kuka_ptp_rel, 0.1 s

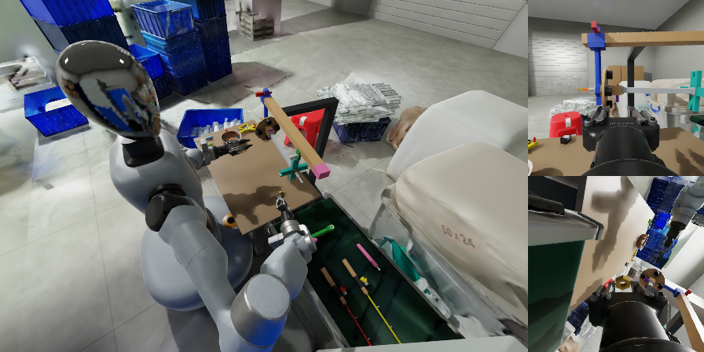R joints -115 -17 39 110 -57 10 40, 404 -151 528, 36 88 -32, -34 44 83, 34. L joints 100 -39 -14 -138 -26 -7 -37, 420 190 585, 99 -14 2, -14 -99 -1, 40. Camera 75 -585 1304, 32 57 -76, 87 -49 0

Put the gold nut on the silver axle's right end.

R: PTP_REL {A1 -2.31, A2 -0.09, A3 1.15, A4 -2.20, A5 2.48, A6 1.14, A7 3.64}
R: GRIP(0.0)
L: GRIP(40.4)
